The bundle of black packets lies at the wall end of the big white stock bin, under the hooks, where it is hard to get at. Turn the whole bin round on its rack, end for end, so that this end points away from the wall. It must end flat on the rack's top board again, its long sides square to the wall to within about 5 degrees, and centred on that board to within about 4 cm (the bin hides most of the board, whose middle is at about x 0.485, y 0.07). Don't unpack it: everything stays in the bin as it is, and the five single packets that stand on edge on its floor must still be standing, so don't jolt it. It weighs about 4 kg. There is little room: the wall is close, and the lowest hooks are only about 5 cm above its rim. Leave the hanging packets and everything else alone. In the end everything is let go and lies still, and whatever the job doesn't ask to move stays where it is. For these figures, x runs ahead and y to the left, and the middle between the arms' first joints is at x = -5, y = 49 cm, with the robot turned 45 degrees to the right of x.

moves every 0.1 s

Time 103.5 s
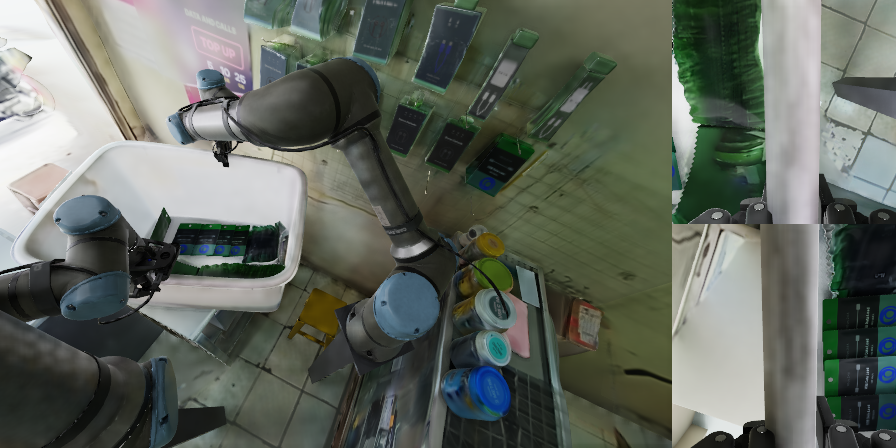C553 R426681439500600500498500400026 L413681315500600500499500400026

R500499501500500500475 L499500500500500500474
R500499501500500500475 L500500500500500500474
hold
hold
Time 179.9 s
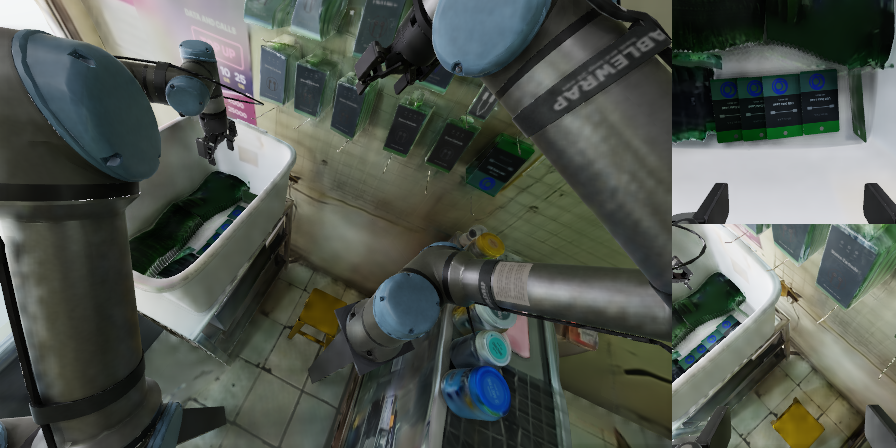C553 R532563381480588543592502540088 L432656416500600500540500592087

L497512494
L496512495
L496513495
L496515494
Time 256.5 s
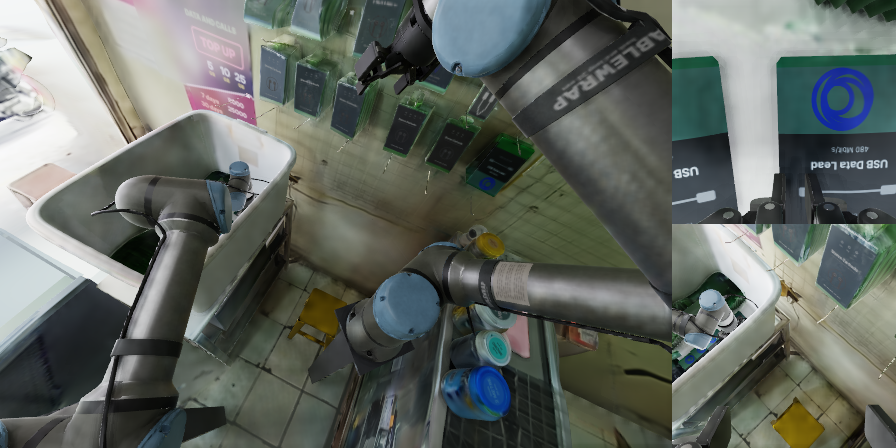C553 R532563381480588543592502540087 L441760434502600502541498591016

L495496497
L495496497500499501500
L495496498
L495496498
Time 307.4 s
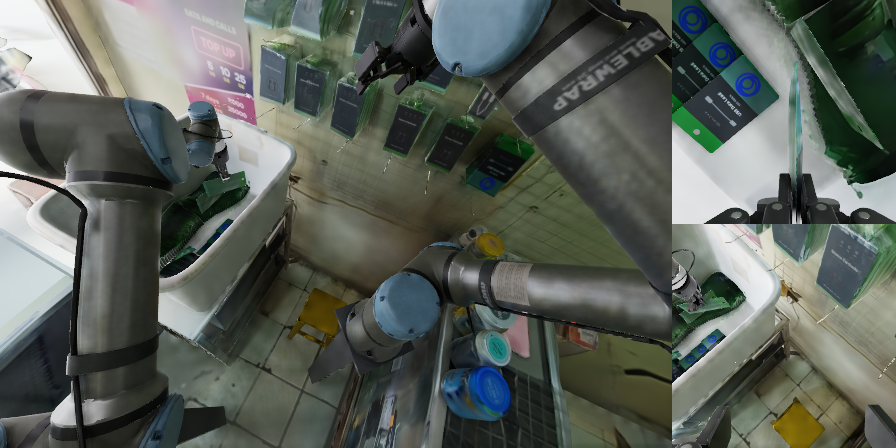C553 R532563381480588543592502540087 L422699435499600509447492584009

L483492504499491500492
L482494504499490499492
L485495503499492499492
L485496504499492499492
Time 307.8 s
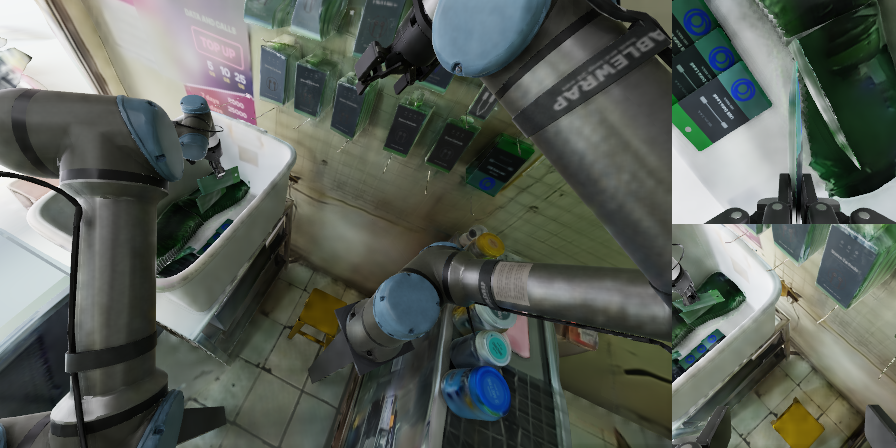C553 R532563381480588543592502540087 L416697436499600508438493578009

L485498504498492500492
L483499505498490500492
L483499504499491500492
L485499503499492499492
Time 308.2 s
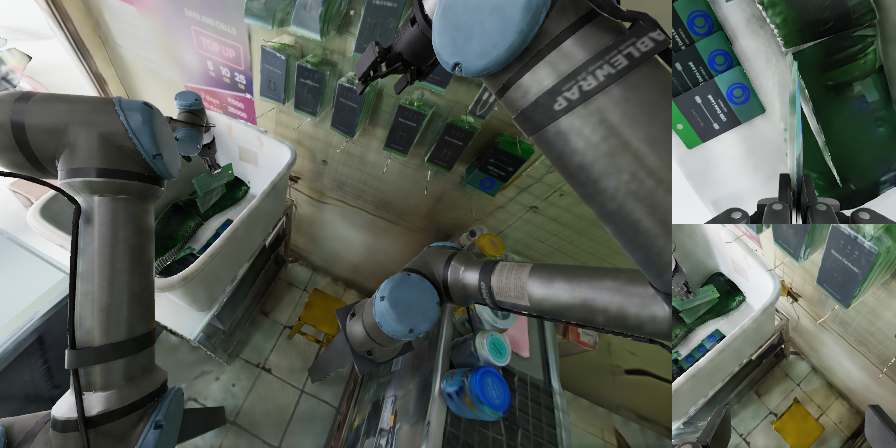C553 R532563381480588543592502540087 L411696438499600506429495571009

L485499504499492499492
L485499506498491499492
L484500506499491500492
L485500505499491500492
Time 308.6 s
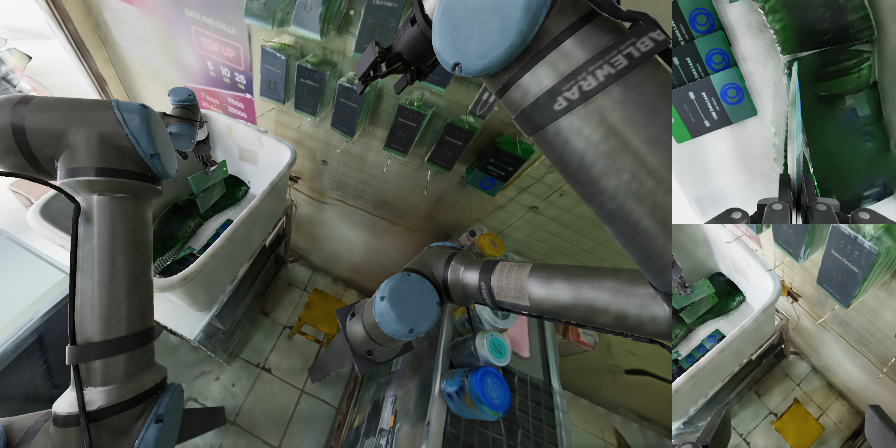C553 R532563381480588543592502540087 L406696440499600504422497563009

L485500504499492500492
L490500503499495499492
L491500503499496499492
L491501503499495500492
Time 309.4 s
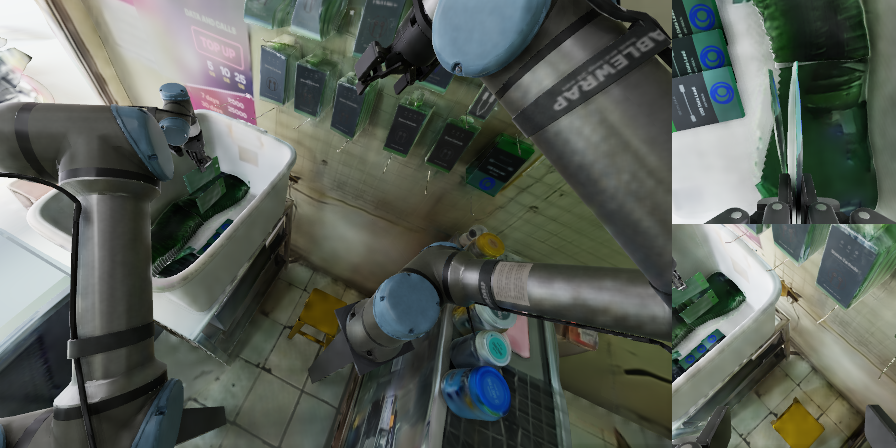C553 R532563381480588543592502540087 L399696442500600501414499552009

L493500502500496500492
L493500502500497500492
L493500502500496500492
L494500502499497500492
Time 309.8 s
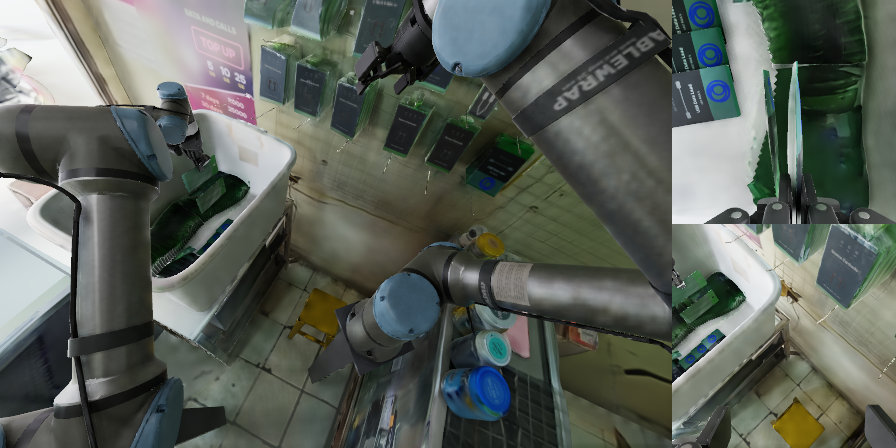C553 R532563381480588543592502540087 L397697443499600501412499548009

L495500502
L495500502500498500492
L496501501500498499492
L496500501500497499492
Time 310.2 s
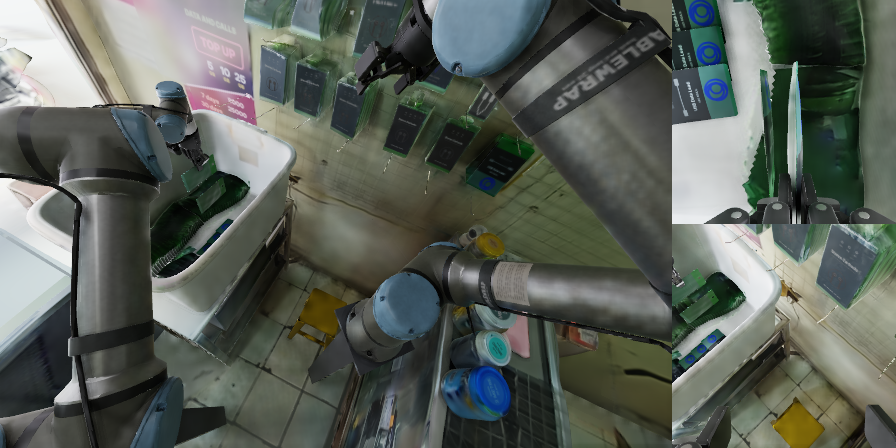C553 R532563381480588543592502540087 L395697444500600501411500546009

L496500501
L496500501
L496500501500499500492
L497500501500498500492
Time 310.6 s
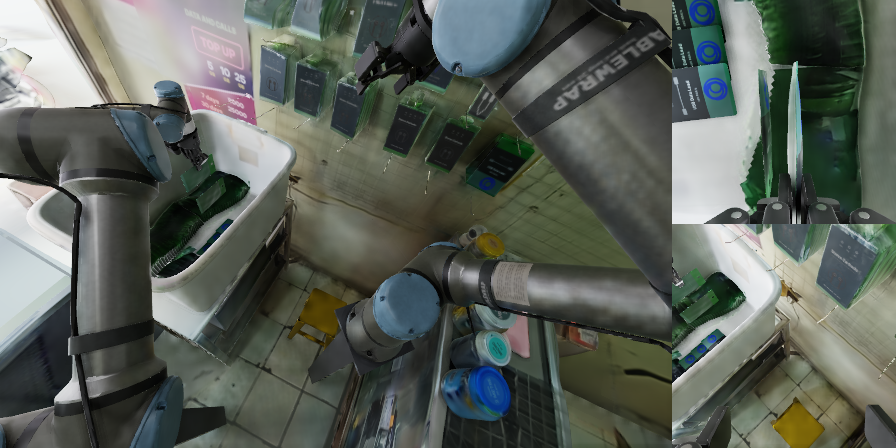C553 R532563381480588543592502540087 L394697444500600500410500544009

L496500501
L496501501499498500492
L496500501
L497500501
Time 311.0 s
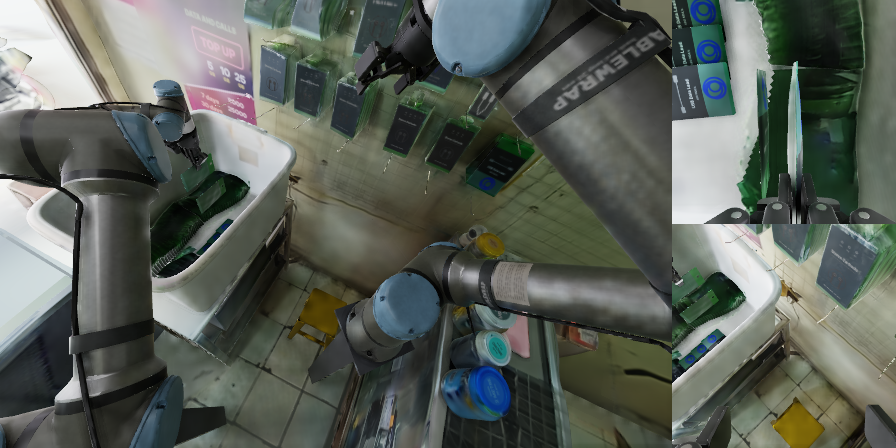C553 R532563381480588543592502540087 L394697444500600500409500542009

L497500500500498500492
L496500501
L496500501
L497500501
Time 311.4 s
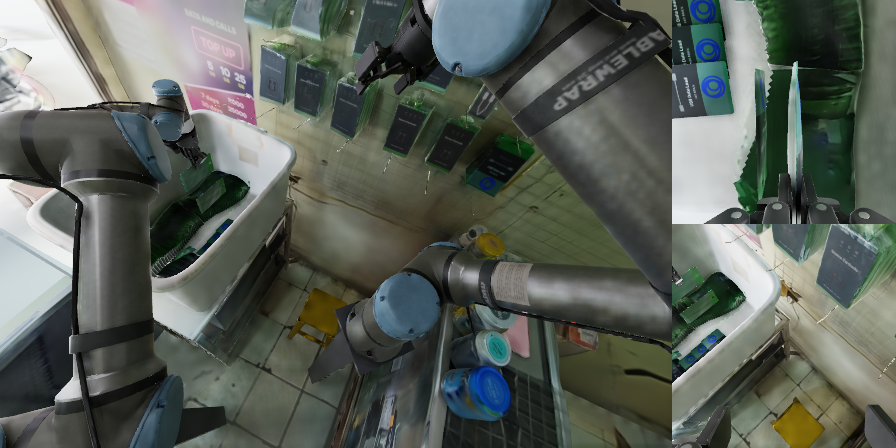C553 R532563381480588543592502540087 L393697445500600500409500541009

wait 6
L500503500
L500505500
L500510500
L500513501
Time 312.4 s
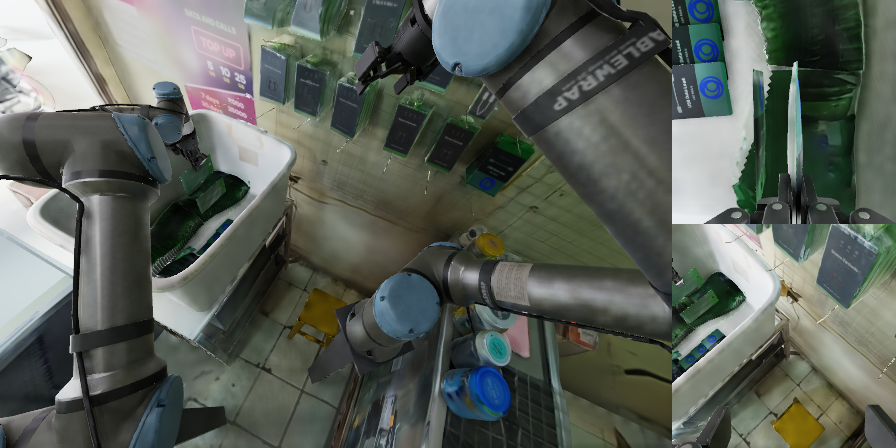C553 R532563381480588543592502540087 L393699445500600499409500541009

L500516501
L500513501
L500513500
L501514500
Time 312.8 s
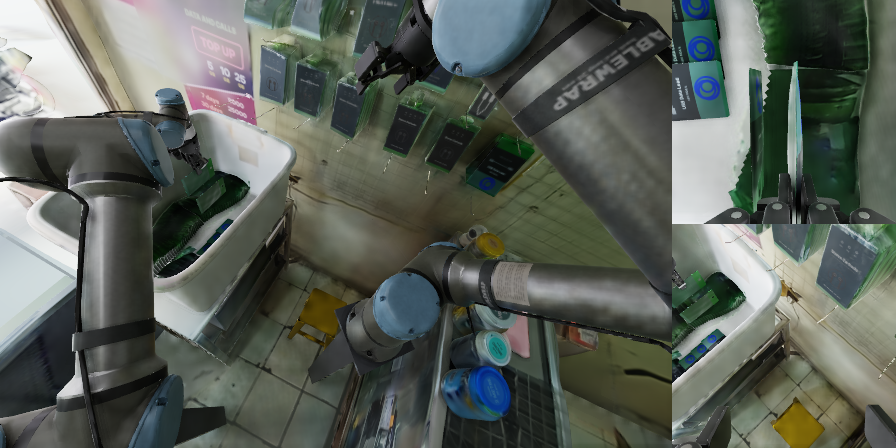C553 R532563381480588543592502540087 L393704445500600500409500541009

L501516500
L501517500
L500511501
L500511501
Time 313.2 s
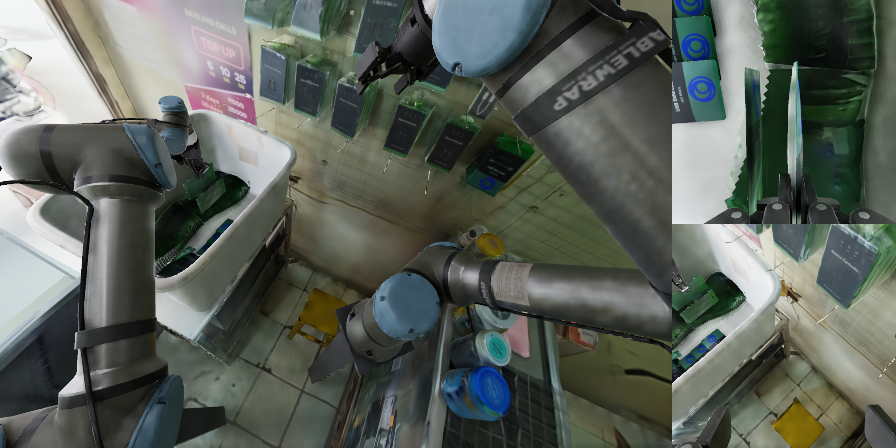C553 R532563381480588543592502540087 L393710445500600499409500541009

L501512501
L501516501
L501515501
L501512501
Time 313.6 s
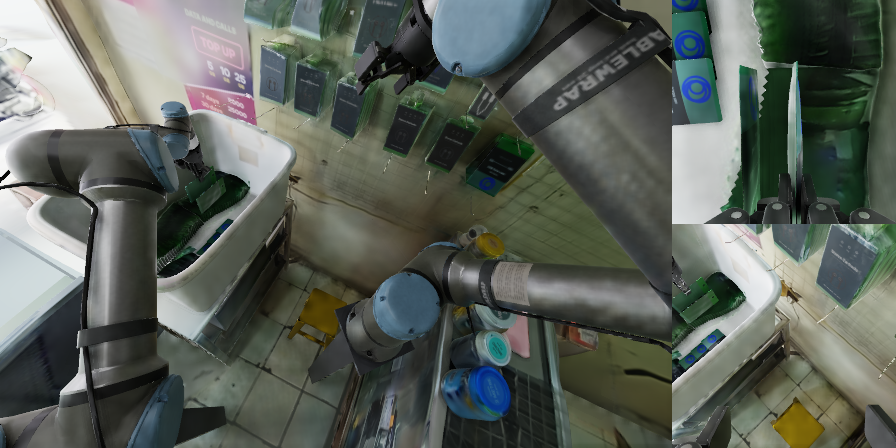C553 R532563381480588543592502540087 L393715445500600499409500541009

L501511501
L501510501
L501510500
L501509500
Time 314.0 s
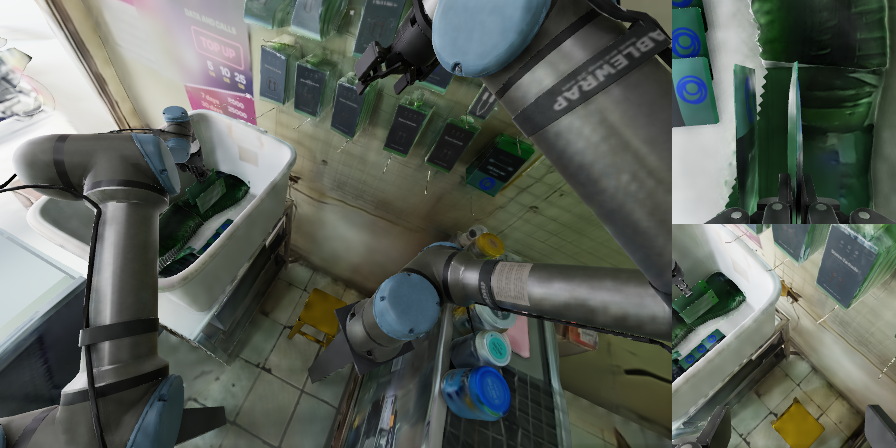C553 R532563381480588543592502540087 L393718445500600500409500541009

L501509501
L501509501
L501507501
L501506500
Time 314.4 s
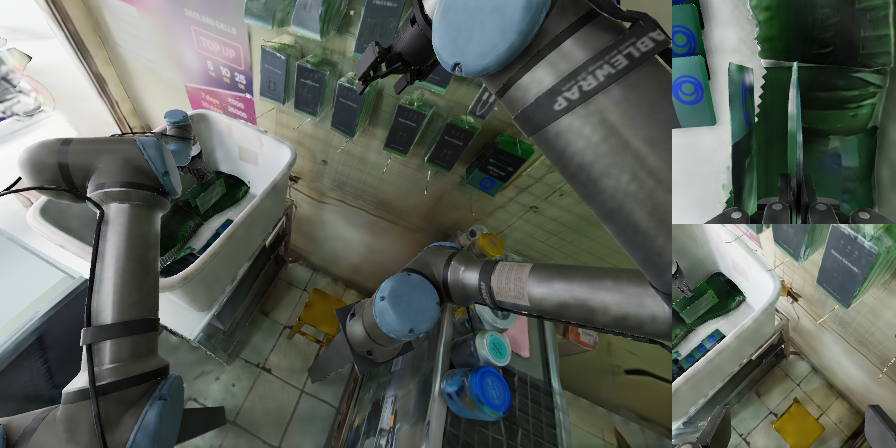C553 R532563381480588543592502540087 L393722445500600499409500541009

L501505501
L501505501
L501504501
L501504500
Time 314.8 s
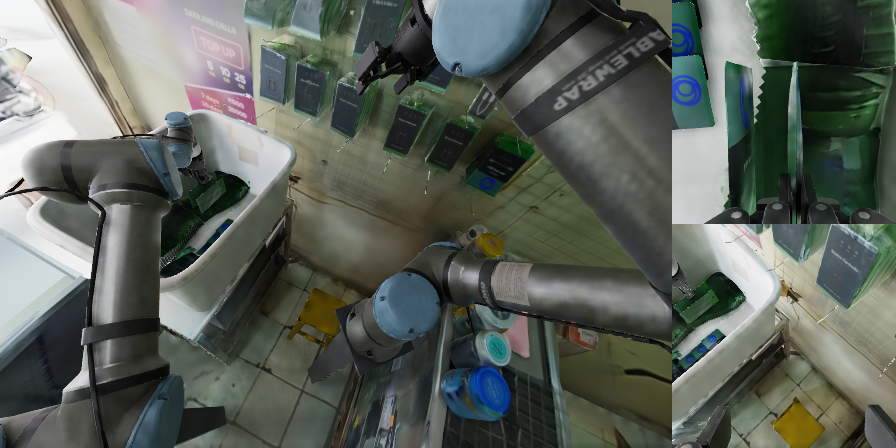C553 R532563381480588543592502540087 L393723445500600499409500541009

L501504501
L501504501
L501503501
L501502500
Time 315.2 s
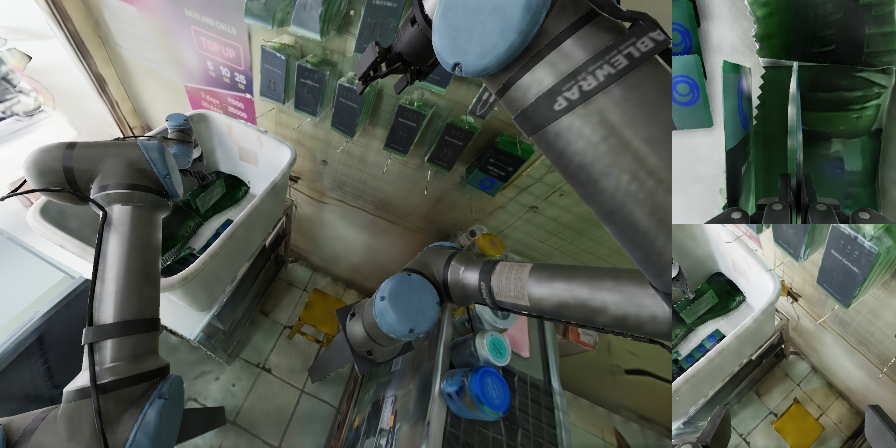C553 R532563381480588543592502540087 L392725445500600499409500541009

L501502500
L501502500
L501503500
L501503500
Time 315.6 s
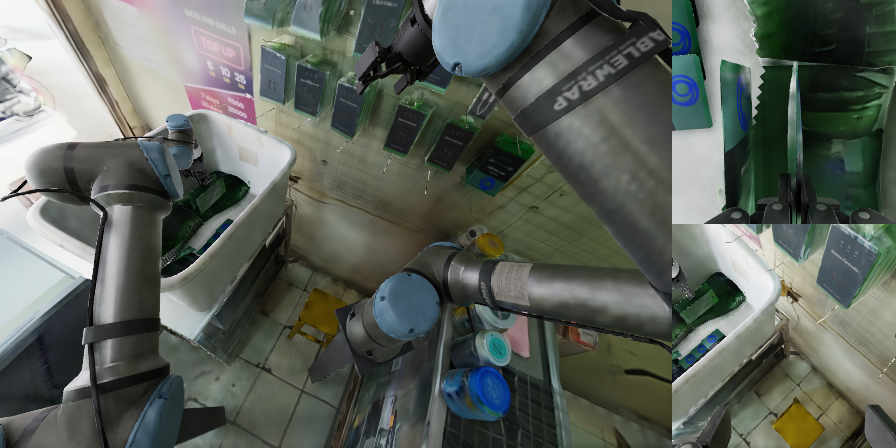C553 R532563381480588543592502540087 L392725445500600500409500541009

L501502500
L501502500
L501503500
L501504500
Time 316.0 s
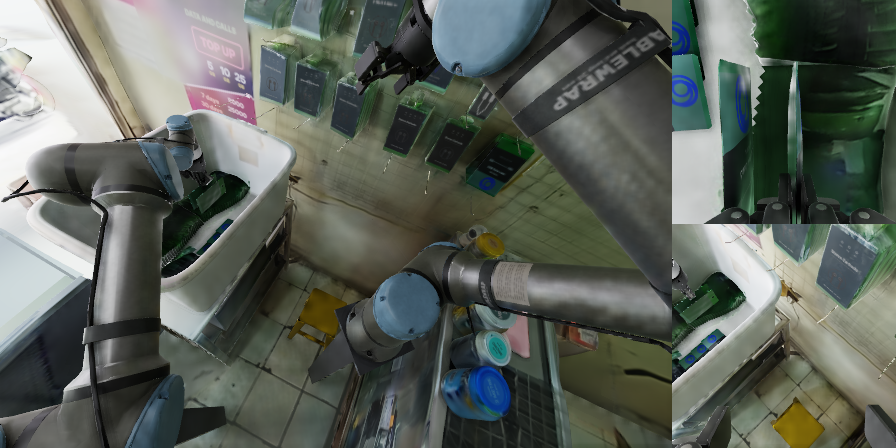C553 R532563381480588543592502540087 L392726445500600500409500541009

L501503501
L501502501
hold
hold
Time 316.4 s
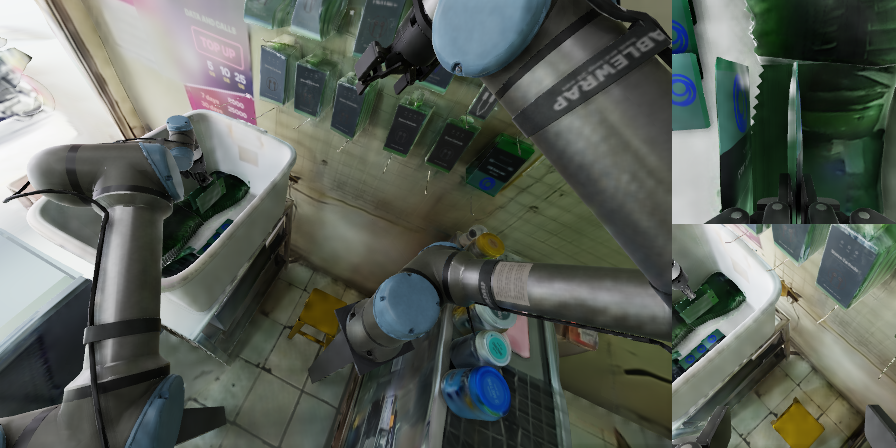C553 R532563381480588543592502540087 L392727445500600500409500541009

hold
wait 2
L501501499500500500514
hold
hold
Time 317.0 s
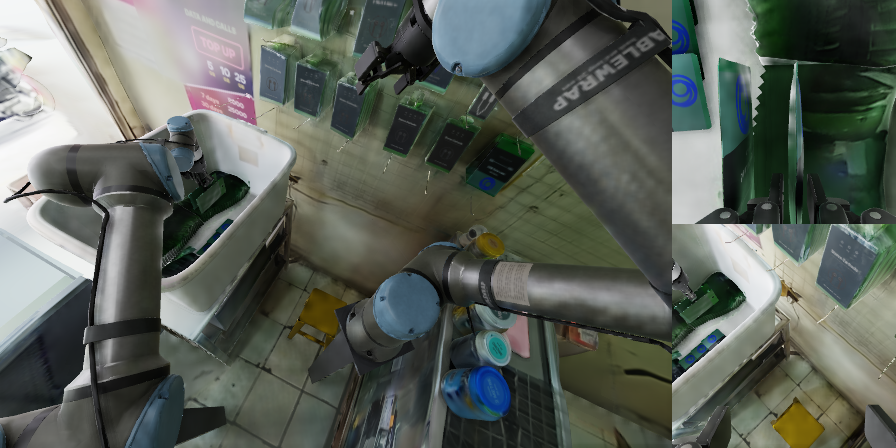C553 R532563381480588543592502540087 L393727445500600500409500541020

L500499501500500500494
L500499501500500500490
L500499501500500500491
hold
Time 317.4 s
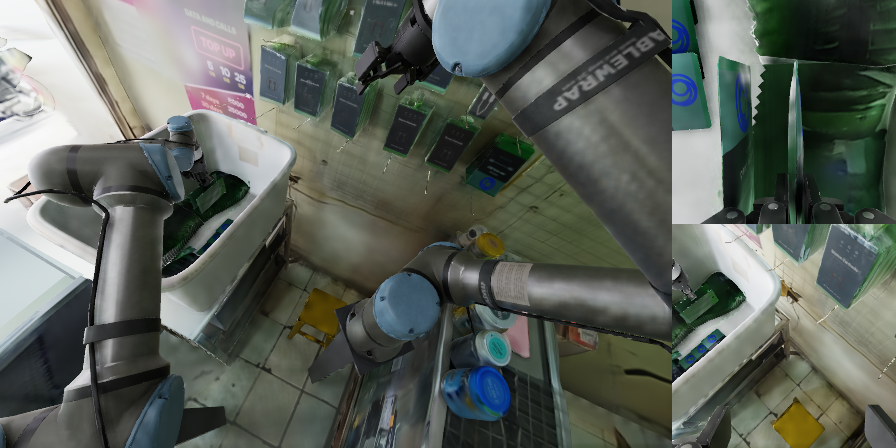C553 R532563381480588543592502540087 L393727445500600500409500541012

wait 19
L500500500500500500509
L500500500500500500509
L500500500500500500508
hold
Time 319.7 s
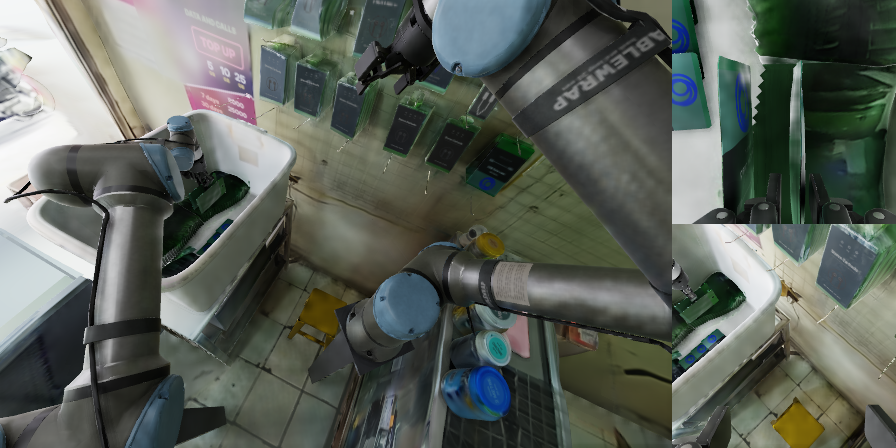C553 R532563381480588543592502540087 L393727445500600500409500541022

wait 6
L500499500500500500508
L500498500500500500508
L500493500500500500508
L500488500
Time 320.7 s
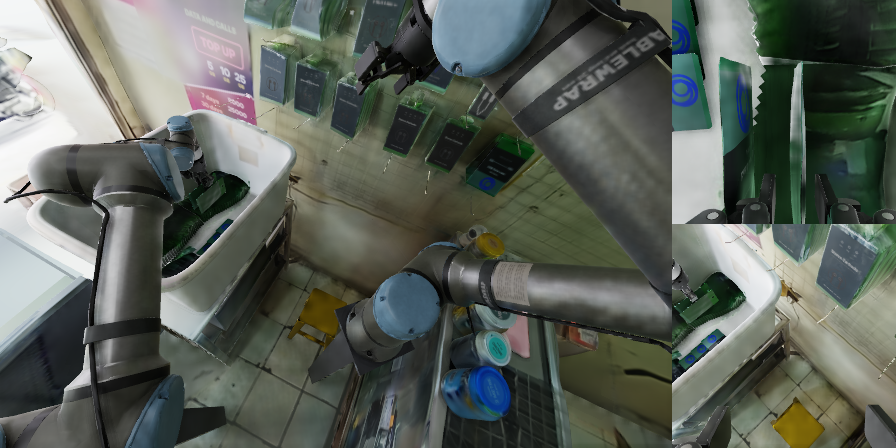C553 R532563381480588543592502540087 L393726445500600499409501541030

L500483500
L500481501
L500480501
L502481500500503500500
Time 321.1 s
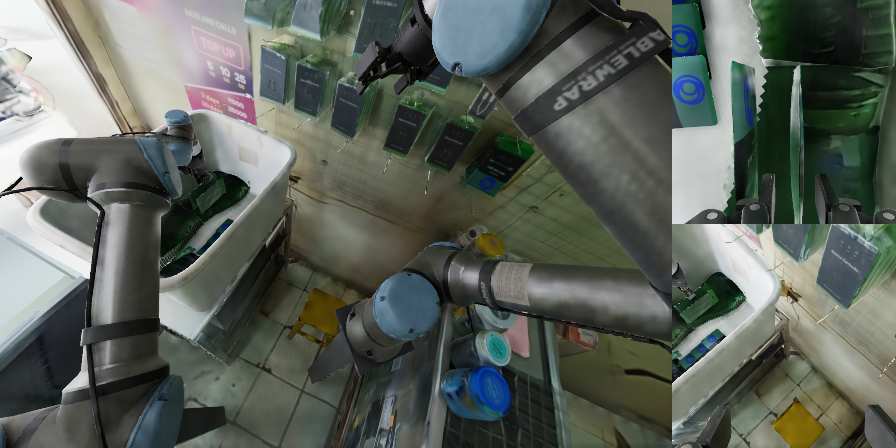C553 R532563381480588543592502540087 L393721445500600499409501541030

L504481498500506500500
L506482498501508500500
L506482498501508500500
L508485497501507500500
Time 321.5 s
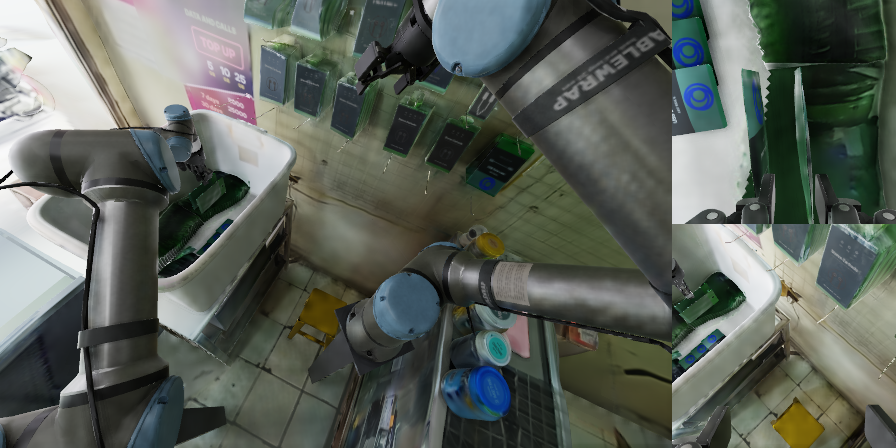C553 R532563381480588543592502540087 L395715444500600499413501549030

L511487496500508500500
L513489495500508500500
L513488496501508500500
L512488494501508500500
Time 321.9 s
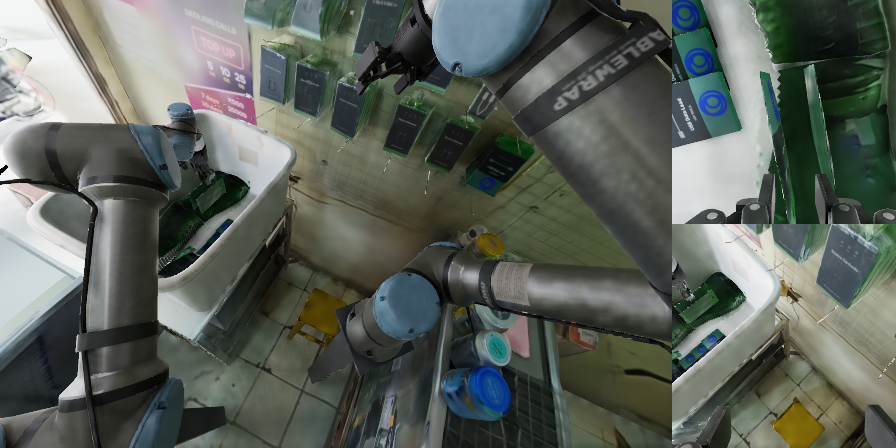C553 R532563381480588543592502540087 L400712441500600499418501557030

L509490497501506500500
L510492496500506500474
L512494496500506500474
L515493494500508500475
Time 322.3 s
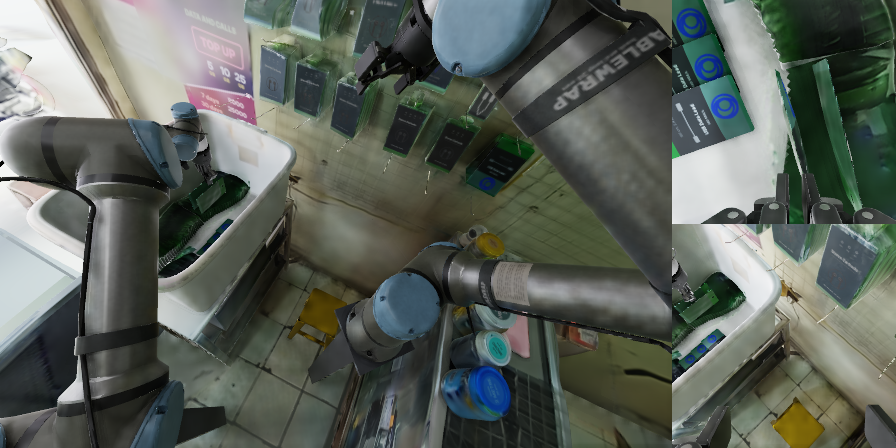C553 R532563381480588543592502540087 L404711439500600499423501564008

L514493494501508500492
L514493494501508500500
L510494496501506500500
L511496496500506500500
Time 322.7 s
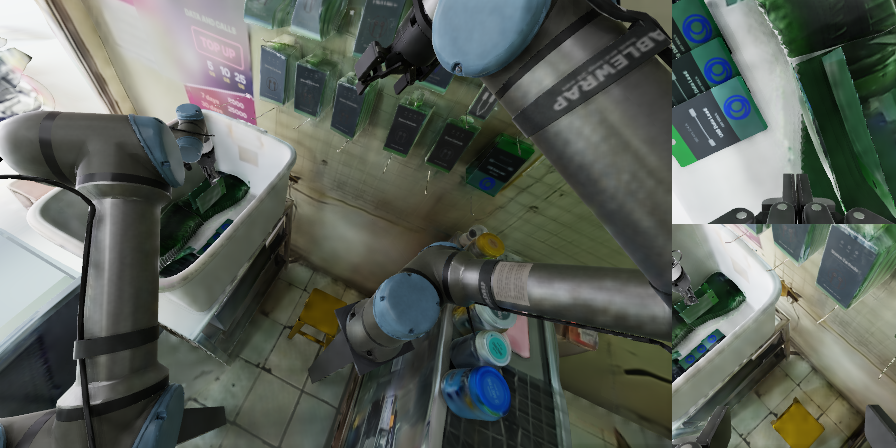C553 R532563381480588543592502540087 L408709437500600499429501571004

L512497495500507500496
L515497494501508500514
L514497494501508500500
L514497494501508500500
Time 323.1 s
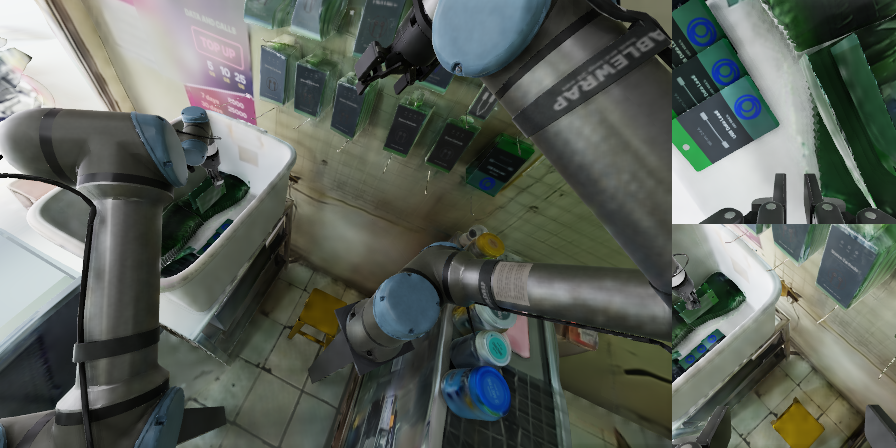C553 R532563381480588543592502540087 L413710435500600499436501577016

L511497496500506500489
L511498496501506500486
L512500496501506500487
L514501494501508500500
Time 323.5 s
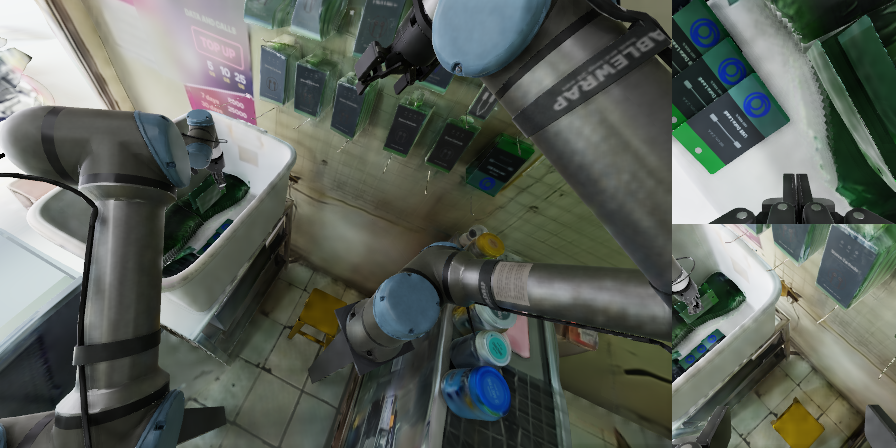C553 R532563381480588543592502540087 L418710432500600500443501582004

L514502494500508500500
L514501494500508500500
L510500496500506500496
L509502496501506500514
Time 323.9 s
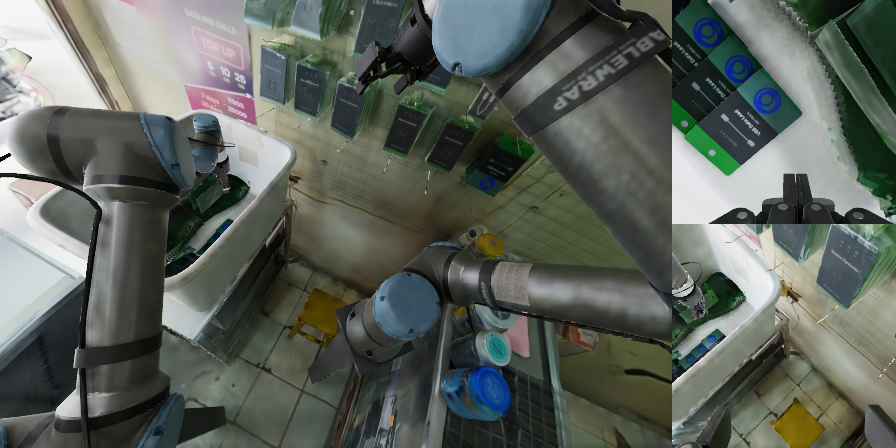C553 R532563381480588543592502540087 L422712430500600499451501587002

L509505496501507500500
L512507495501508500500
L512507496500508500489
L512509494500508500486
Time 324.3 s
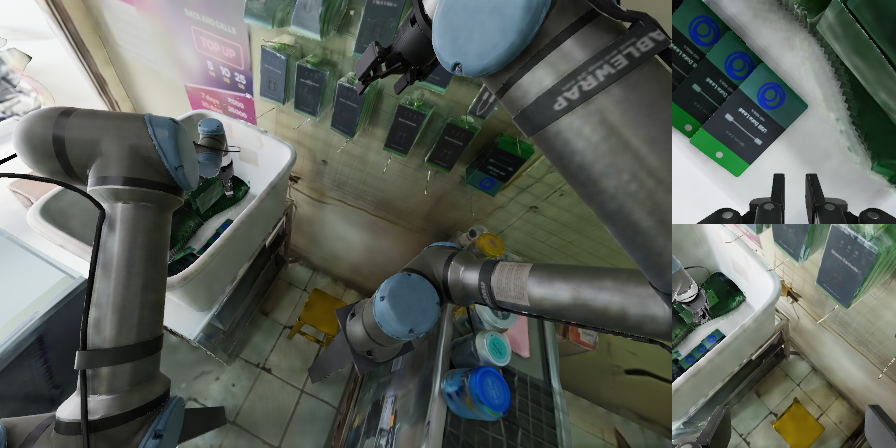C553 R532563381480588543592502540087 L426714429500600500459500591010

L509508495500506500487
L507509496500506500500
L507511496500506500500
L508514495500508500500
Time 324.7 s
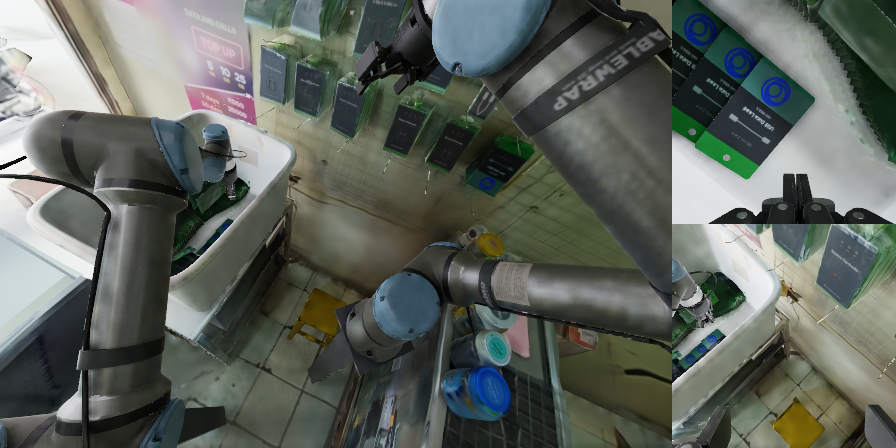C553 R532563381480588543592502540087 L429718427500600500467500594003

L508514496500508500496
L508515496500508500514
L506511497500506500500
L504510498501506500500
